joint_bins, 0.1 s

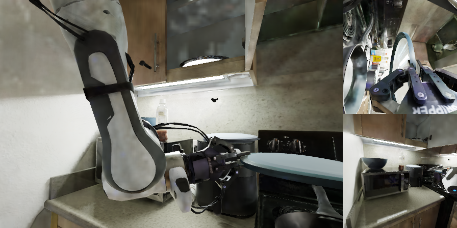R joints -13 -9 1 -163 -137 100 -112, 449 -270 280, 57 -81 15, 1 19 98, 12. Camera -30 -286 359, 90 43 7, 43 -90 1

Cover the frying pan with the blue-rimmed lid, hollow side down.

127 134 127 129 125 125 132 1
